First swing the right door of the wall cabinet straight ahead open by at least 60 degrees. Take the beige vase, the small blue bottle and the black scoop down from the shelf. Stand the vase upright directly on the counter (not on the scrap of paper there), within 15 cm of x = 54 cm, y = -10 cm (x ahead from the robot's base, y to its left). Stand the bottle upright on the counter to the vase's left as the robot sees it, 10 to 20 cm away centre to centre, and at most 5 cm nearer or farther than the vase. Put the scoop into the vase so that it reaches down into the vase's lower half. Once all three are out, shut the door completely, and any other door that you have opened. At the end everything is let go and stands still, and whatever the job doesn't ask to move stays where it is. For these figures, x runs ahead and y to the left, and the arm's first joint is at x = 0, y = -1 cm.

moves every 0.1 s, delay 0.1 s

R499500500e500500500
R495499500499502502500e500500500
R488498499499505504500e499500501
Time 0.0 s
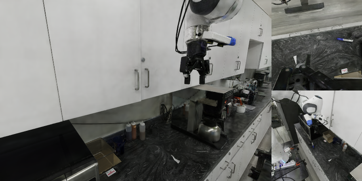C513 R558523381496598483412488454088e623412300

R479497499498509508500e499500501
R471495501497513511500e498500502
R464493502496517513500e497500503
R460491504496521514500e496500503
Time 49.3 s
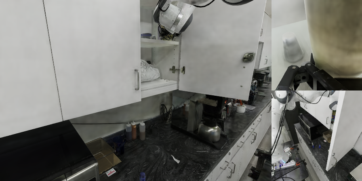C513 R556460503489540591599500512075e568442333

R500496499
R500496499
R500496499
R501490498
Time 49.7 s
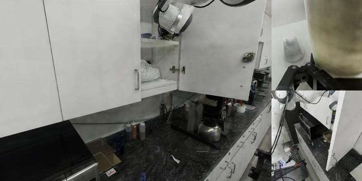C513 R556460502490540591599499512075e567442333

R501485497
R501481498e496501496
R501480499e496502497
R501486500
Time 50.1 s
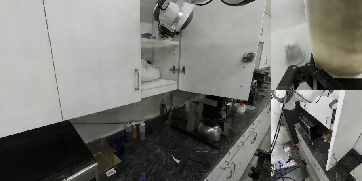C513 R556457502490540591599500511075e567442332

R500492501
R500497502
R501499502
R501499502
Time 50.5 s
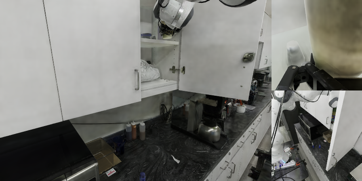C513 R556454501490540591599499511075e566443331

R501498502
R501498502
R501498502
R501499502
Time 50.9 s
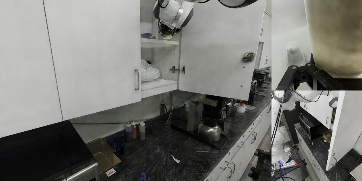C513 R556454501490539591599500511075e566443331

R501500502
R501500502
hold
hold
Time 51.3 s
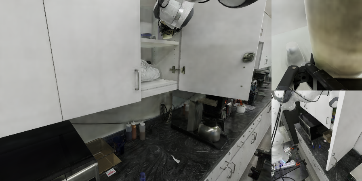C513 R556454502490539591599500511075e566443331

hold
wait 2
R500501488500497500490
R502500475500495500490
R504500461500492500490
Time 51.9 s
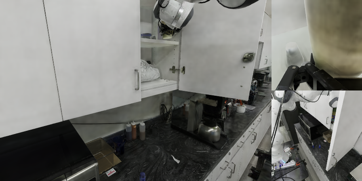C513 R556454502490539591599500511075e566442331

R506500447499489500490
R508502438498487500490
R507506448497489501490
R507513447496488501490e549452461
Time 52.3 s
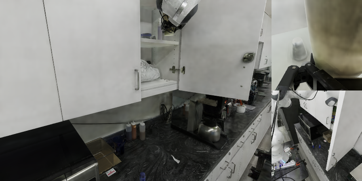C513 R557450492485536592599499517075e570435323

R506517445496488500490e556454463
R506518441497487499490
R502521450496489499490
R500528449495487499490
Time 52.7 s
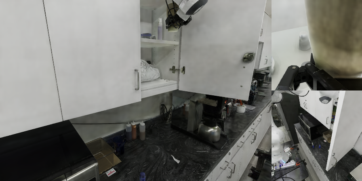C513 R560446480477535591597499525075e580424312

R501534449495486499490
R502535445496485498490
R498538456495487497490
R496550460495486496490
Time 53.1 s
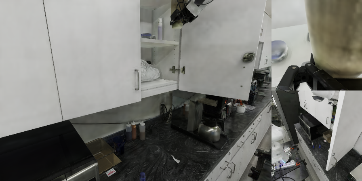C513 R562445467467534588594502534075e592417302

R496558461496484495490
R497564457497482495490
R499555464497486495490
R500557465497486495490
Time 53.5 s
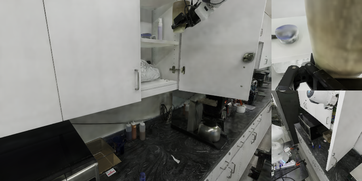C513 R561453459456535583589502546075e595416296

R498560465497485495490
R497567462498483495490
R498561467497486496490
R498563466497486496490e509498494
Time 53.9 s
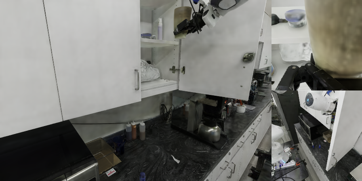C513 R561462453446536577582501557075e596416293

R496564465497485496490
R493569463498484496490
R493562468497487497490
R491565468497487497490
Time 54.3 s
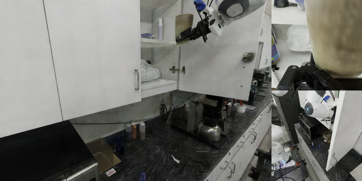C513 R562472448439536570575499566075e597416292

R489568469497486498490
R487573467497485498490
R489565471496488499490
R487567471496488499490
